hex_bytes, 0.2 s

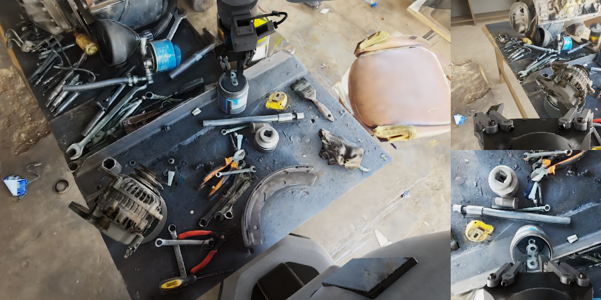R 25 626 443, 0 100 0, -97 0 -23, 20. L -320 490 -108, -16 56 81, 98 0 19, 90. Camera 766, 1 93 36, 100 -1 0

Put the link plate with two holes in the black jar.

7F87FF9457FC7F9801FFF800800800800800800000
